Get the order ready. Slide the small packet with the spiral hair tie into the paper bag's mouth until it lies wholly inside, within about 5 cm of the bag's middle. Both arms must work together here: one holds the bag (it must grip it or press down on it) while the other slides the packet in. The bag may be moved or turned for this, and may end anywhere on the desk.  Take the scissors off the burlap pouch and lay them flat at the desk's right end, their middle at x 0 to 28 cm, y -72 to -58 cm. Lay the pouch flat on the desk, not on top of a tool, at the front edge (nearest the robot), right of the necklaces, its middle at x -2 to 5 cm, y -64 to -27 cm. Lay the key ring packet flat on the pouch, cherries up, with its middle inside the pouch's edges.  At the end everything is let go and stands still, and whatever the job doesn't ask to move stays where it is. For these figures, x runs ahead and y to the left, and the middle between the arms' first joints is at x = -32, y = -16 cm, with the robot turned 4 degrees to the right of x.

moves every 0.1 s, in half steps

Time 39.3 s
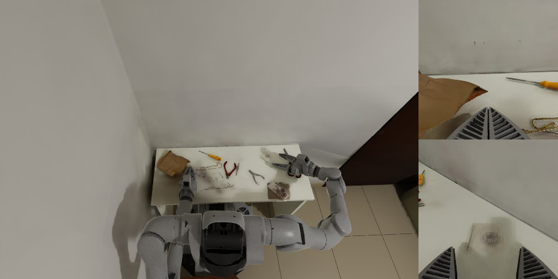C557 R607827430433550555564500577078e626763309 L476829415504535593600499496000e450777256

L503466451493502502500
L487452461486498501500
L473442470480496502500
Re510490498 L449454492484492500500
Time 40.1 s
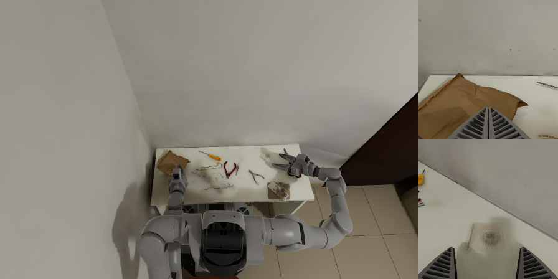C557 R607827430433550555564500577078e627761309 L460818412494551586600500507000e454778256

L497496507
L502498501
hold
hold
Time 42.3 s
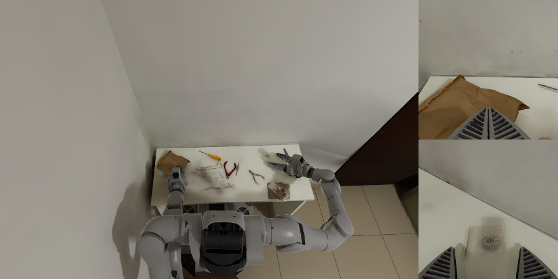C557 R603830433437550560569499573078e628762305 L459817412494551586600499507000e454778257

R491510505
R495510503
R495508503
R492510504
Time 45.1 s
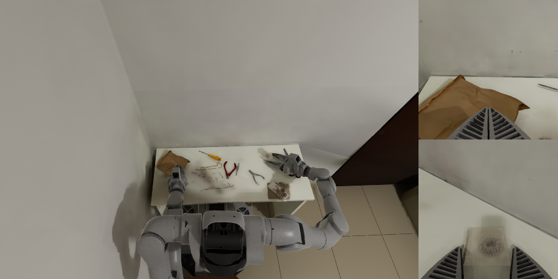C557 R600833436437550560569500573060e625765308 L459817412494551586600499507000e454778257

R502500501500500500494
R502500501500500500494
R500500500500500500494
R498500499500500500494
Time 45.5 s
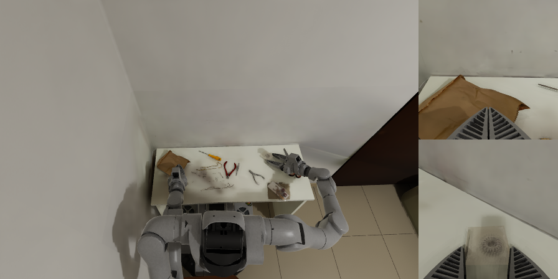C557 R600833436437550560569500572054e625765308 L459817412494551586600499507000e454778257

R498500499500500500495
R500500500500500500507
hold
hold
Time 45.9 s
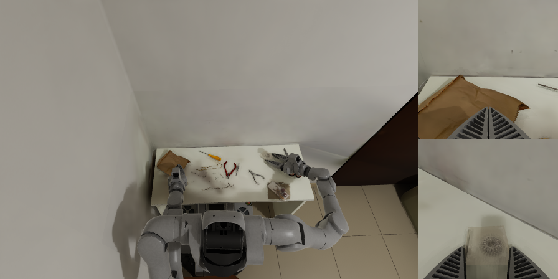C557 R600833436437550560569500573054e625764308 L459817412494551586600499507000e454778257

R503476497 L488504508500498500500
R504454495 L477506515500496500500
R493446487 L475508518498496499500
R480450474 L476508520498496499500
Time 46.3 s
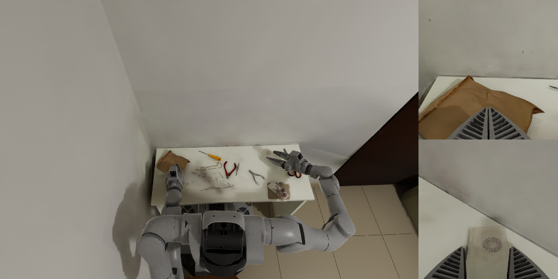C557 R599823436437549561569499572054e629759303 L454818415491551585599500510000e454780260

R442470445499496502500 L475506521497494500500
R410490424500494503500 L476508520497494500500e486514530
R391502409499492504500e507480421 L476510517e481510520
R385502407499492504500e498492423 L481514513499498502500
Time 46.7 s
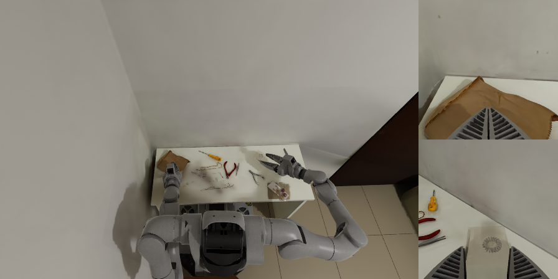C557 R582817424435546560567498574054e633752290 L449821418488553584599500513000e453782264

R382512404496492505500 L492516509
R381510411498492506500 L498518506
R380506429499494504500e485510452 L499510504
R377502442501494506500e482520462
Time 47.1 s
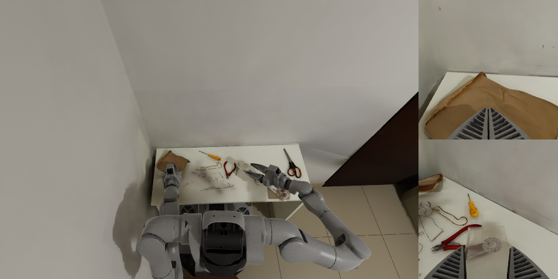C557 R561818410431545557564499577054e632752280 L448824419488553584599501514000e453783265

R373498459502494507500 Le484498500
R370502467502494504500 Le483498499
R370496482505496504500 L496498499
R368496488506496505500 L500500500
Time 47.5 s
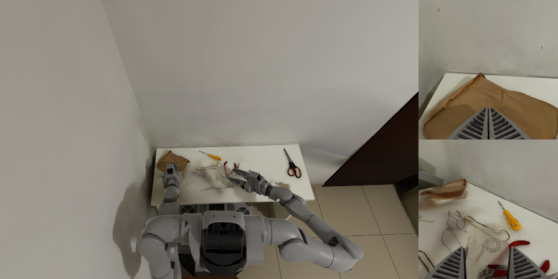C557 R531821401427542554560501580054e627759279 L449823419488553584599500514000e451782265

R369492497506494505500
R369488499506494505500
R368488501506496505500
R366490497505496507500
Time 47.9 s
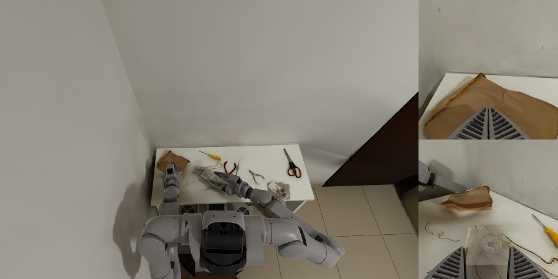C557 R504823397424539552557501582054e617772283 L449823419488553584599500514000e451782265

R380494505505496507500
R393500511503496505500
R420512525 Le487498500
R438520535e437536526 Le487498500
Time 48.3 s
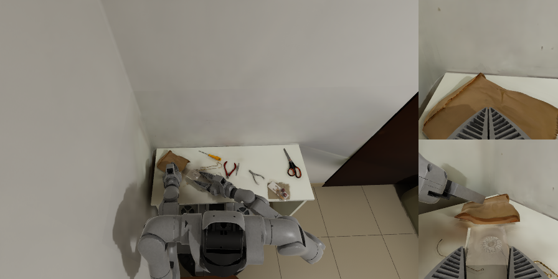C557 R485825399422537551555500584054e604781288 L449823419488553584599500514000e450782265

R451524538e443530526
R453524529
R472510519
R488496508
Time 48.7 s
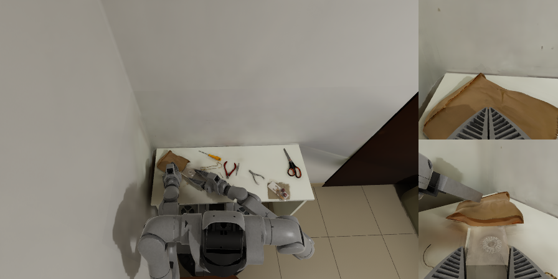C557 R478829404422537551555501583054e596785292 L449823419488553584599500514000e449782265

R496496502
hold
R496496499
R497496497
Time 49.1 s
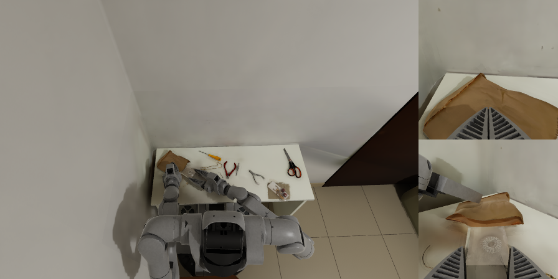C557 R478829404422536551555501583054e596785292 L449823419488553584599500514000e449782265

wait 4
L500502500
L500506500
L498510499
L498512499
L500512500
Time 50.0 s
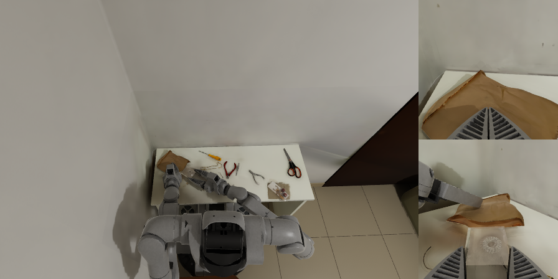C557 R478829404422536551555501584053e596785292 L449825419488553584599500514000e449782265

L500512500
L500508500
L500508497
L500506497
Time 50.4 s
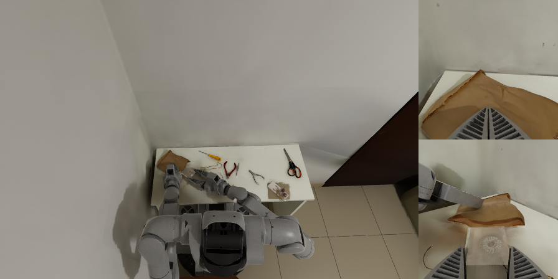C557 R478829404422536551555501584053e595786292 L449826420488552584599500514000e449782265

L500506497
L500506497
L500506497
L500506497
L500504497
L500504497
L500504497
L500504497
L500504497
R488504508500502500500 L500504497
R477506515 L500504497
R477506522503504500500
R479506526 L500502497
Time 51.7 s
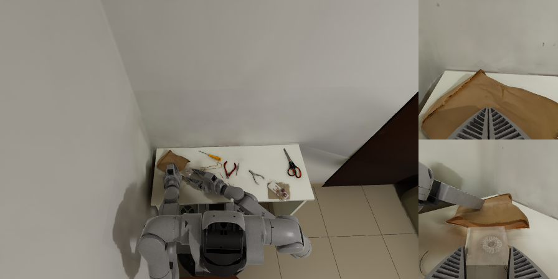C557 R474830406423536552556500583053e592787293 L449826420488552584599500514000e449782265

R477502522
R478498524
R480500522
R482504522
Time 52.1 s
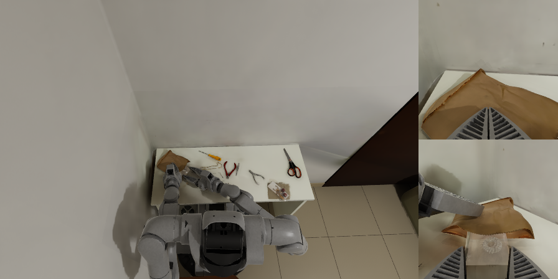C557 R469830409422535552556500583053e588788297 L449826420488552584599500514000e449782265

R481504520
R481504520
R481502520
R481504520
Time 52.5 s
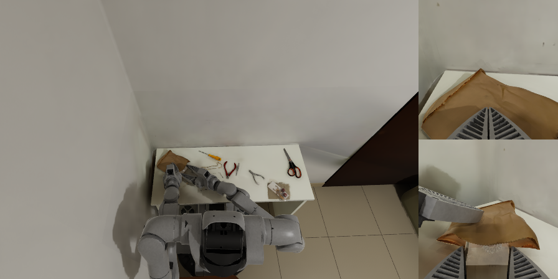C557 R465830412422535552556500583053e584789300 L449826419488552584599500514000e449782265

R490504515
R498502509
R503504505
R503504505 L501500498
R502504504
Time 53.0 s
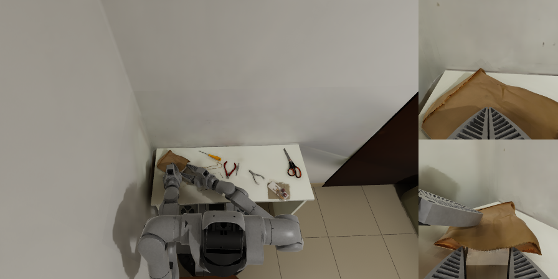C557 R463830413423535553556500583053e583789301 L449826419488553584599500514000e449782265

R502504504
R503504503
hold
hold
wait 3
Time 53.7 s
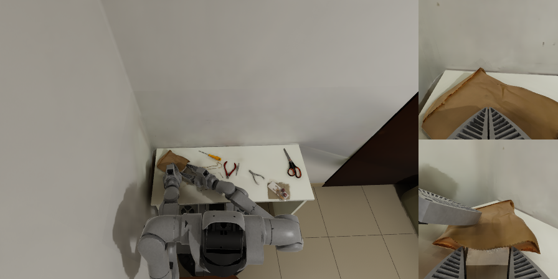C557 R464830413423536553556500583053e583789301 L449826419488553584599500514000e449782265

R500500500500500500514 L500500500
R500500500500500500510
R500500500500500500505
hold
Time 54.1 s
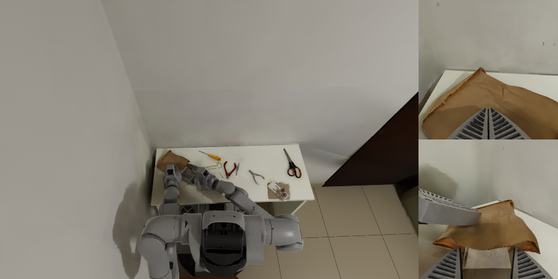C557 R464830413423536553556500583063e583789301 L449826419488553584599500514000e449782265

hold
L500498500
R505502497
R511502493500500503500
R521502486502500507500
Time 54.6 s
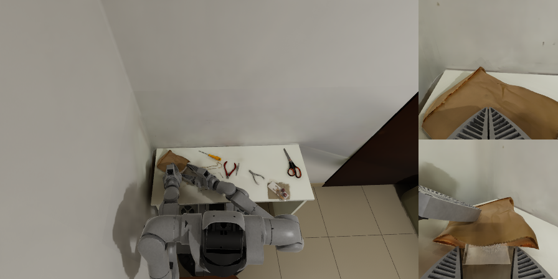C557 R465831413423536553556500583063e583789300 L449826419488553584599500514000e449782265

R529502483504500508500
R528506481502500507492
R522504482504500508492
R514502489504500508476
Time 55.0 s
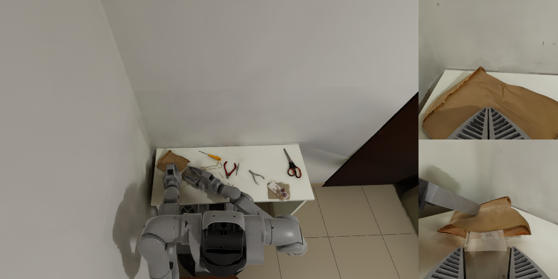C557 R470832410421530554556500583055e587788296 L449826419488553584599500514000e449782265

R508502493502500507480
R504498498502500504472
R503498500502500504481
R499496502503500505479
